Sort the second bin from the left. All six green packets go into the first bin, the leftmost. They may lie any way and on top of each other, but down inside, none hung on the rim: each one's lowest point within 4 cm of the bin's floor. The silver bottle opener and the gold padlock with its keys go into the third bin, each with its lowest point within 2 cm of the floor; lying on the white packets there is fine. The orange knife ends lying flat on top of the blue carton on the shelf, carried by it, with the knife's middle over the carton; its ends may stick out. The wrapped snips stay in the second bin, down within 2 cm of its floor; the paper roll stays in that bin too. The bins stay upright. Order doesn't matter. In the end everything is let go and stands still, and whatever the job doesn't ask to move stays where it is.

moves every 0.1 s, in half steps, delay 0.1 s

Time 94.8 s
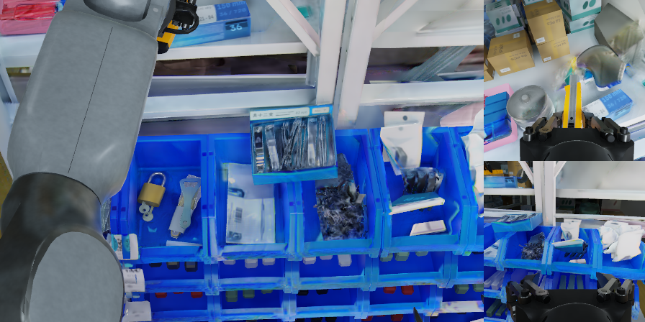C555 R566725353487528595599497515090e610710195 L477679439507569572596515476030e462624299

hold
L500504502500500500490
L500506506
L502504504
L504502502
hold
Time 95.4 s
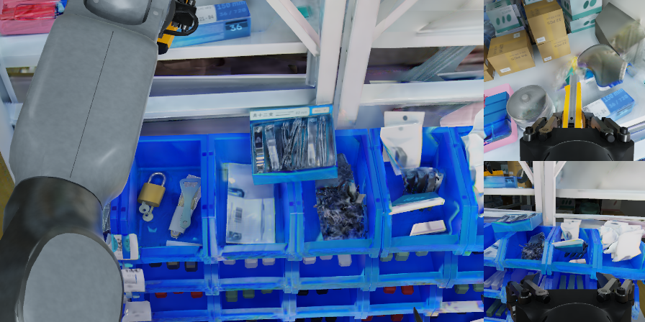C555 R566725353487528595599497515090e610710195 L477680439507568573596515476030e462625299

hold
hold
hold
L500498500500500500517
L500496498500500500517
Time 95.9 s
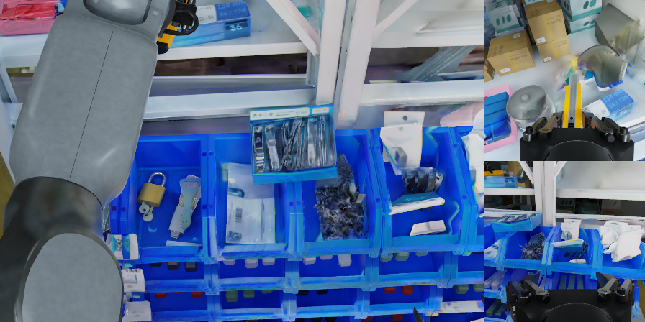C555 R566725353487528595599497515090e610710195 L477680439508568573596515476030e461624299

L500480492500500500514
L501462486
L502456464
L507466442
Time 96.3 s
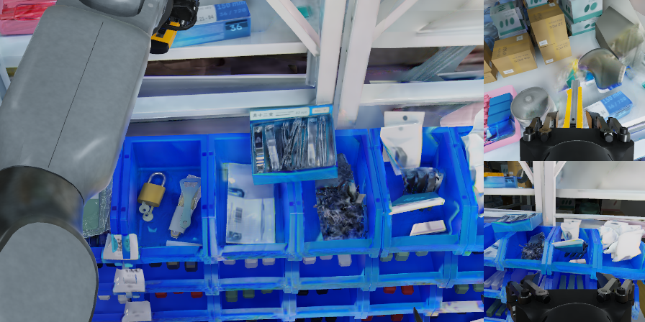C555 R566725353487528595599497515090e610710195 L476674437506567574596515478045e454616296

L512488425
L521506419
L517514417
L513508447
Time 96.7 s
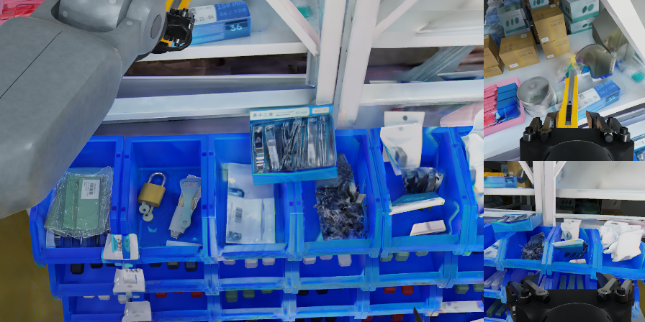C555 R566725353487528595599497515090e610710195 L476673422507568573596515477045e439604290

L513510449498502498500
L505516438498498496500
L504524424496498496500
L509516452
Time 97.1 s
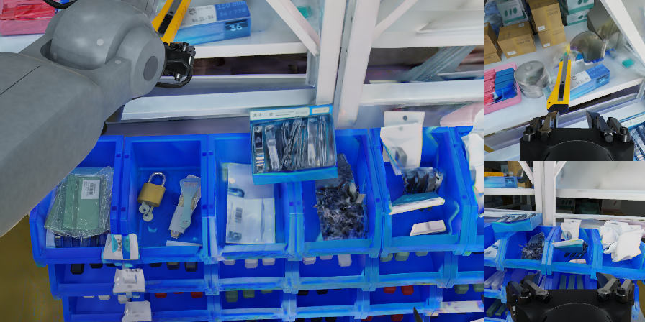C555 R566725353487528595599497515090e610710195 L477676411507568573597513479045e430600285

L510528461496498492500
L504542460497494488500e477498487
L501560448495492486500e473504486
L500540464496496494500
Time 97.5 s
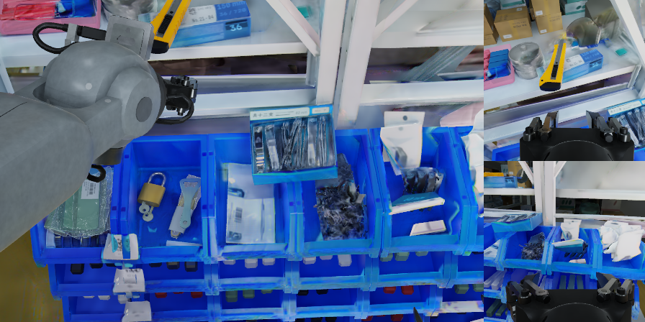C555 R566725353487528595599497515090e610710195 L479683403510569571598505482045e425600282

L500542468494496492500
L502552466493492488500
L500570456491490483500
L502546470495494490500
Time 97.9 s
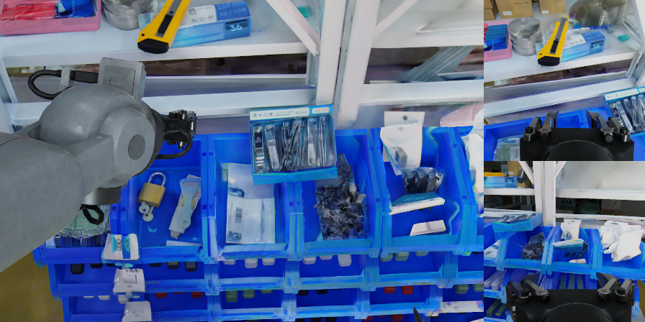C555 R566725353487528595599497515090e610710195 L478692397512571569599496486045e421603280

L500546470496496492500
L502554468497494490500
L498572458493494490500
L498574464494496494500e474548499
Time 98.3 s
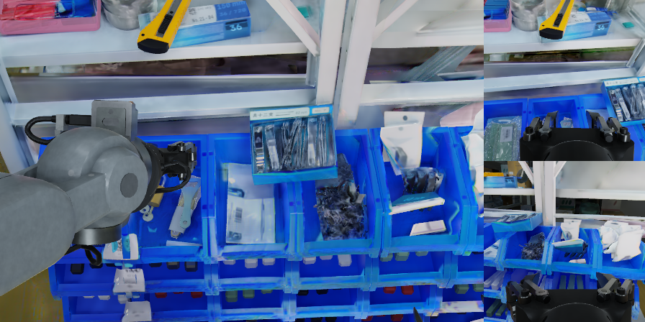C555 R566725353487528595599497515090e610710195 L479702391515572568599489490045e417608280

L496568472e476548501
L499562476
L501534484
L497528488
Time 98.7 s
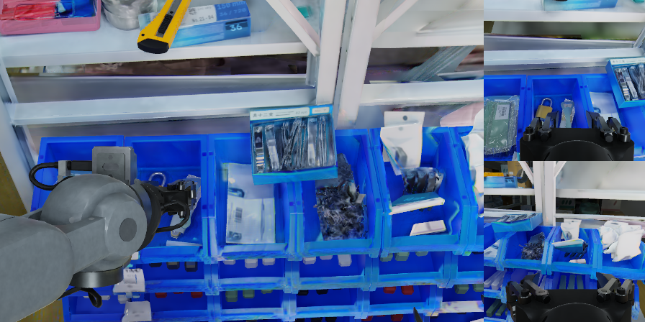C555 R566725353487528595599497515090e610710195 L478713387515572568599488491045e414615280

L495530490
L497536486
L497530488
L498522492
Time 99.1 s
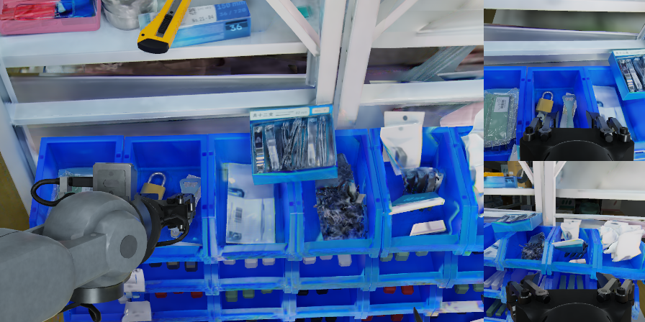C555 R566725353487528595599497515090e610710195 L478718386515572568599488491045e413617281

L496520492
L496518492e492516498
L496518492e490518497
L498518492
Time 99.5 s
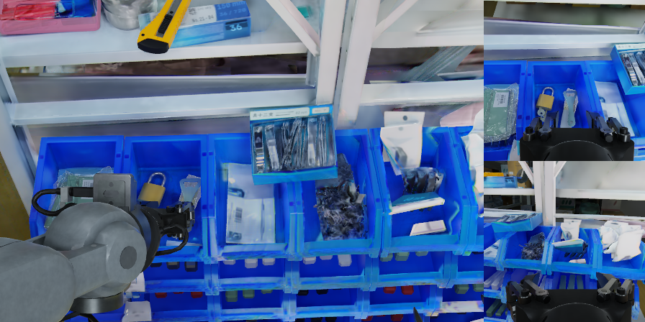C555 R566725353487528595599497515090e610710195 L477721385515572568599488491045e413619281

L500512494
L498506496
hold
hold
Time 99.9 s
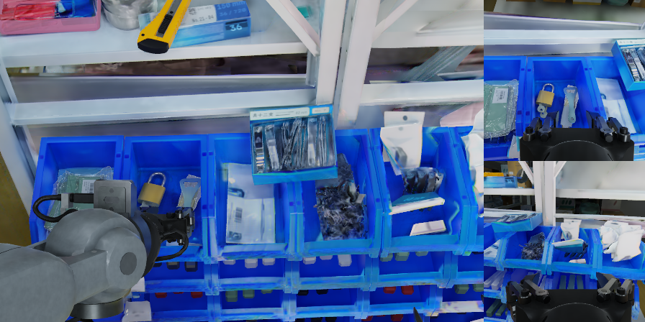C555 R566725353487528595599497515090e610710195 L477722384515572567599488491045e413621281

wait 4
L498526504500498504462
L498548508502496506462
L500542504502498506473
L496536506500498506492
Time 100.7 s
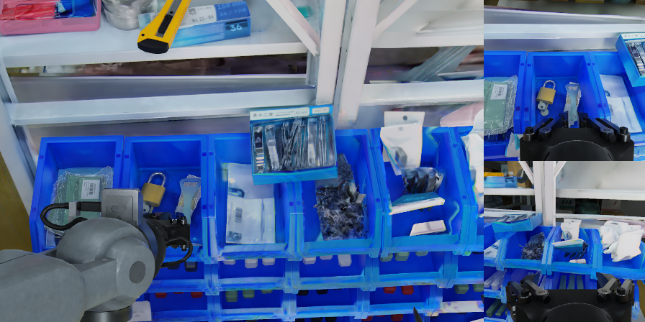C555 R566725353487528595599497515090e610710195 L477729385512572568599491493006e415624283

L495530510502498506500
L498534508e509528511
L498528504500498504500e506526506
L498520508
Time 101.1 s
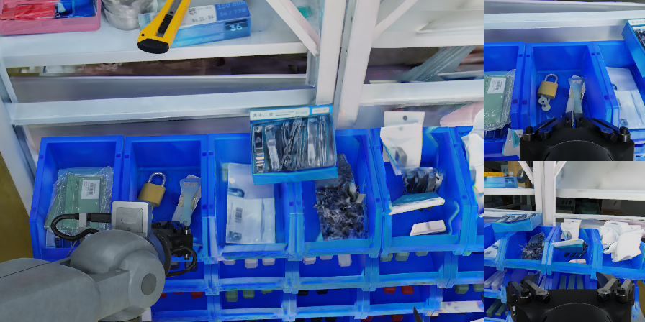C555 R566725353487528595599497515090e610710195 L476735386508572569600494494005e417627285

L503512510
L502512508
L502508506
L502510506
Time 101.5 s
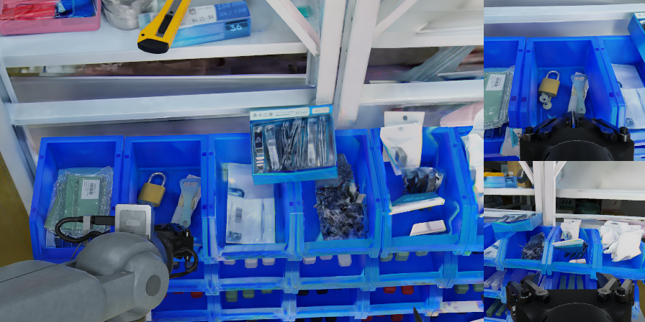C555 R566725353487528595599497515090e610710195 L476737387508572569600494494005e418630286

L502510508
L502512508
L502506506
L502502504
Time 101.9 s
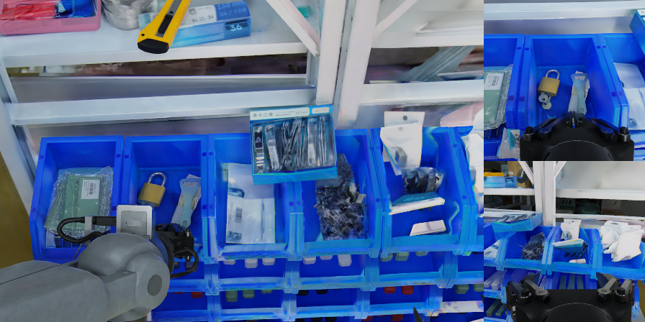C555 R566725353487528595599497515090e610710195 L476739389508572569600494494004e419631287

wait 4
L506502498
L512502499
L516502499
L516502499
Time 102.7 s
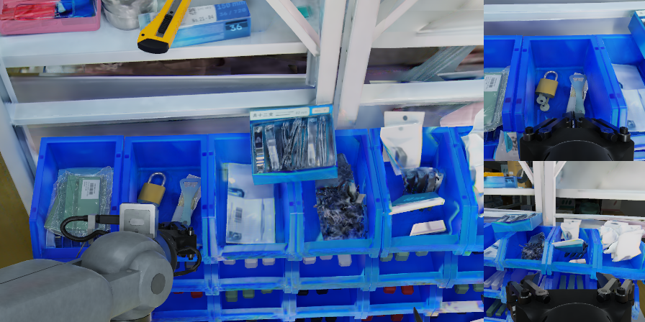C555 R566725353487528595599497515090e610710195 L478739389508572569600494494004e420631287

L514502499
L514502499
L510502499
L504502498
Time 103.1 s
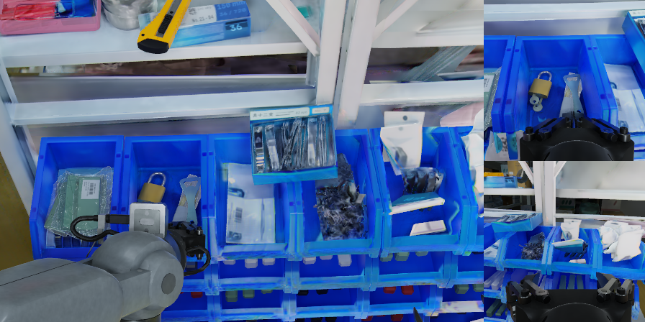C555 R566725353487528595599497515090e610710195 L481739389508572569600494494004e422632288

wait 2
L498504500
L498508500
L492508500
L486506497
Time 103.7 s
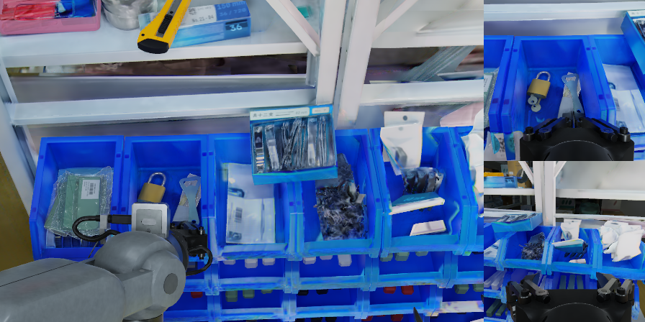C555 R566725353487528595599497515090e610710195 L481739390508572569600494494004e422632288

L480506495
L476506495
L480506495
L486494493
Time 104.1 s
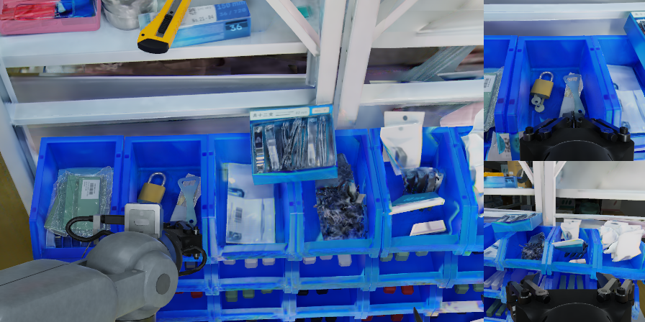C555 R566725353487528595599497515090e610710195 L479739389509571569600493494003e420632287

L491484489
L494486494
L500488502
L500492504
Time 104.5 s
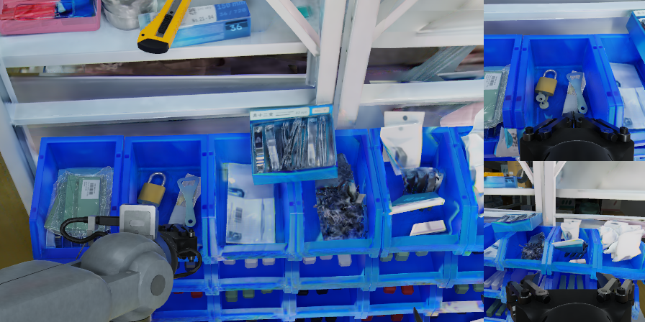C555 R566725353487528595599497515090e610710195 L478738388508572568600494494003e419630287

L500492504
L498492504
L498494502
hold
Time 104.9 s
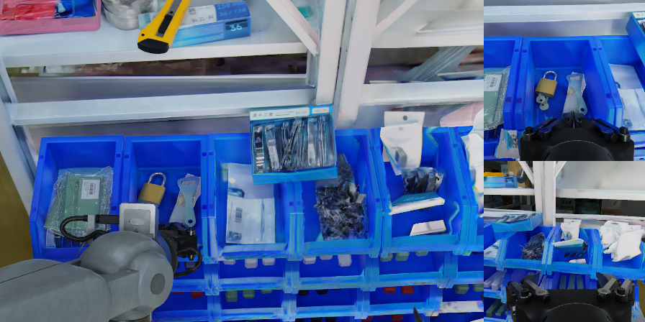C555 R566725353487528595599497515090e610710195 L478737388508572569600494494003e419630287

hold
hold
hold
L504498502501498484513
L510496503500496468513
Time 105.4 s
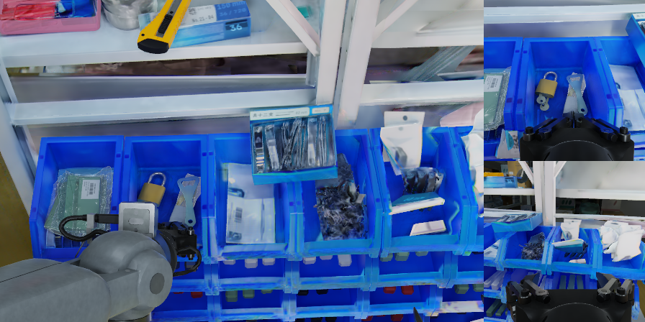C555 R566725353487528595599497515090e610710195 L478737388511571569599490494007e417631285

L508498502498494462509
L510498505498494462500
L512504509500494468500
L509512511499494478500e489540489
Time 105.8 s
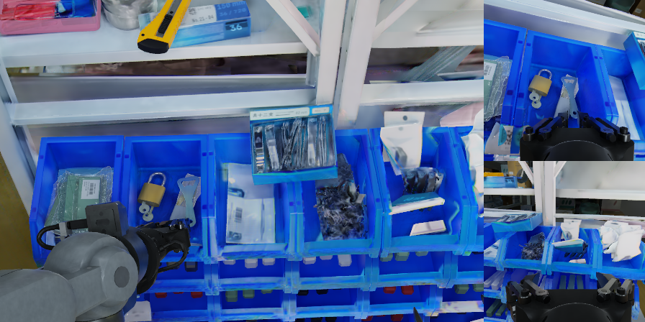C555 R566725353487528595599497515090e610710195 L480736389527567569594465498016e412635282

L510512507499498488500e496530496
L508506504
L510504505
L512504503
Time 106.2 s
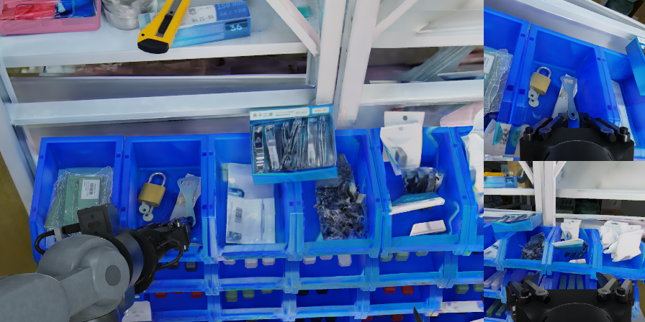C555 R566725353487528595599497515090e610710195 L482737390529566569592460499016e412639281

L510508501
L506512502
L506516500
L506510500
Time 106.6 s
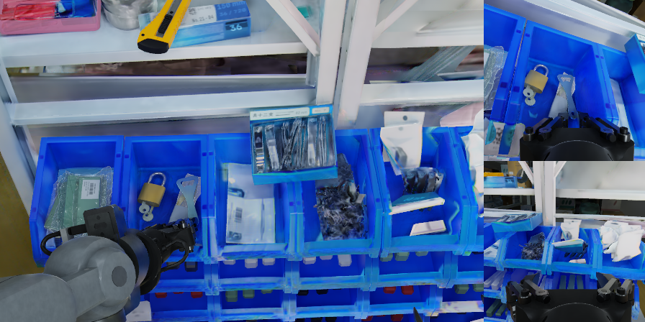C555 R566725353487528595599497515090e610710195 L483739390529566569592460499016e413640282

L504504500
hold
hold
hold
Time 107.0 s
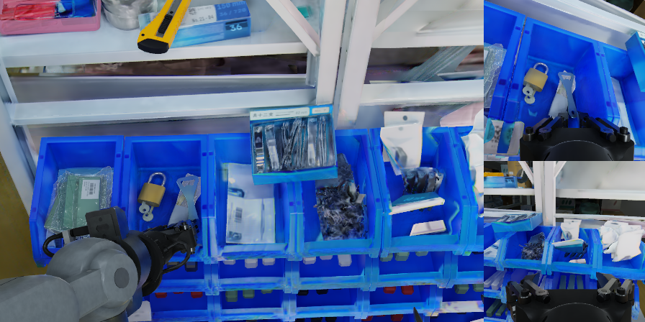C555 R566725353487528595599497515090e610710195 L484740390529566569592460499016e413641282

L504504500500500500493
L504506500500500500493
L502504500500500500490
L500502500500500500491
L500500500500500500493
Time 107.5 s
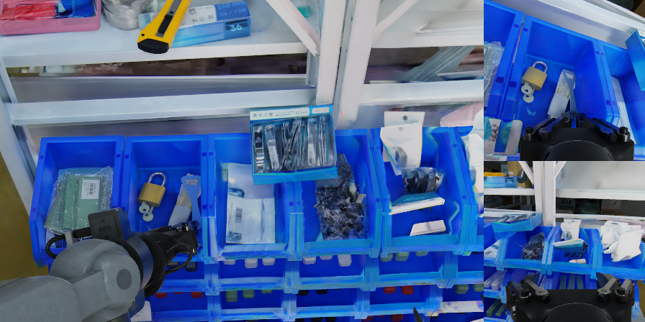C555 R566725353487528595599497515090e610710195 L484740390529566569592460499007e413641283

L500500500500500500494
L500500500500500500495
L500500498500500500495
L494478494
L487456487
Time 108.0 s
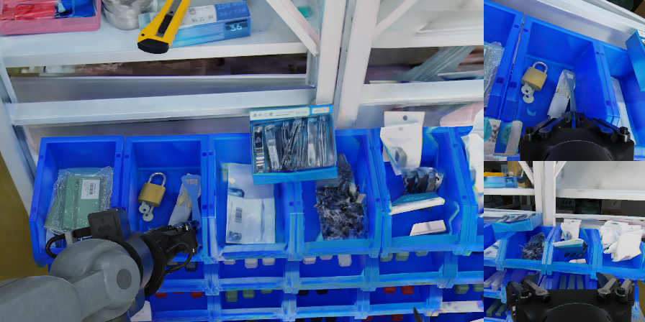C555 R566725353487528595599497515090e610710195 L484740389530566569592460499006e412639281

L492424469
L503408450
L531408440e454468459
L545414440500504498495e466480466
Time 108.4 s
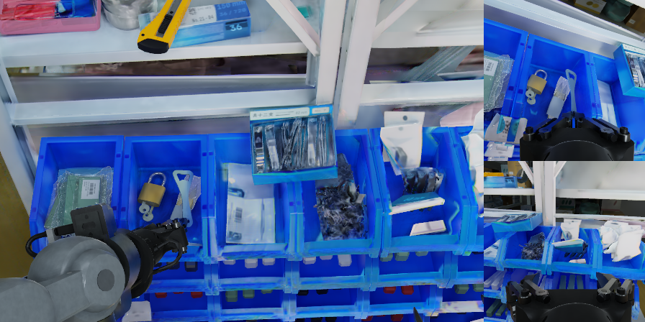C555 R566725353487528595599497515090e610710195 L482724382528566569592461500005e406633277

L567450456500508498495
L574480474502510498495
L577500478500510500495
L545502487
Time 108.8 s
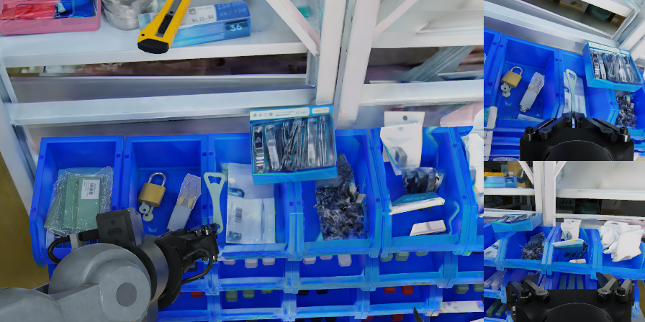C555 R566725353487528595599497515090e610710195 L496718375532566568592460495005e405632276

L545508490500504498496e515520513
L553520489502504500496e521530517
L563526484500506500496
L536542502
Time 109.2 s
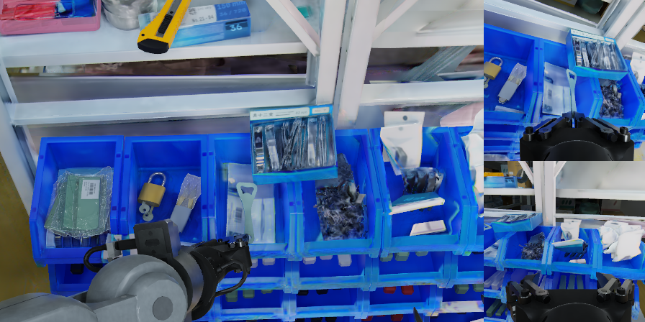C555 R566725353487528595599497515090e610710195 L507722372535566566591460491005e409636280

L507558520
L491564526
L492544536
L493522546e518528509
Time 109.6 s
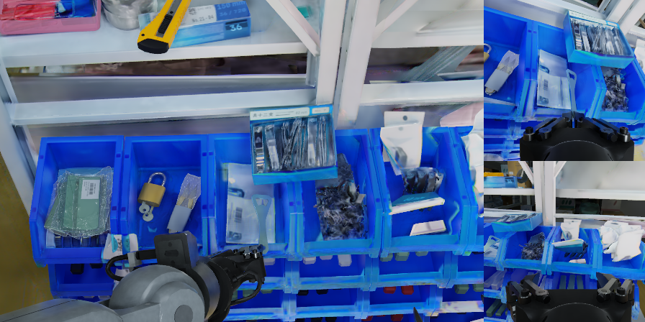C555 R566725353487528595599497515090e610710195 L508732376536566566591460491005e414641283

L493512546e516524507
L494510538
L498506528
L497506522
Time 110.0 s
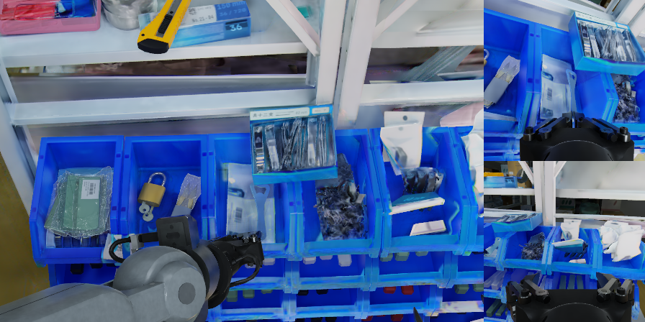C555 R566725353487528595599497515090e610710195 L507734384535566566591460491005e417645285

L499510516
L499512514
L497510512
L497508512
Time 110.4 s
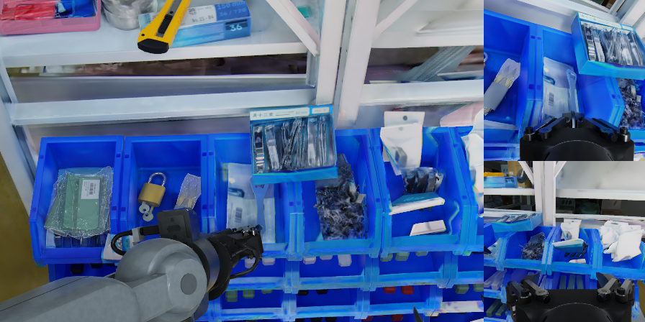C555 R566725353487528595599497515090e610710195 L507736387535566567591460491005e419646286

L497508512
L499506510
L498504506
hold
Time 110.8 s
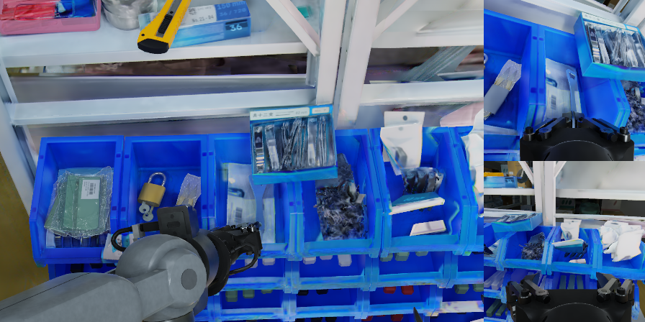C555 R566725353487528595599497515090e610710195 L507737388535566567591460491005e421647286

hold
hold
L502498500500500500518
L500496500500500500518
